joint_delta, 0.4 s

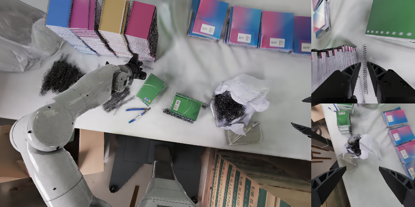R joints 70 -41 -100 -81 67 -2 68, 398 -429 282, 11 33 -94, 94 -34 0, 90. L joints -14 -60 64 -81 -48 0 -7, 543 194 37, 43 -28 -86, -86 14 -48, 27. Camera 333 83 931, 4 1 -100, 14 -99 -1

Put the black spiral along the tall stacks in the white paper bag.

R500500500500500500500501 L537482491540495495509501
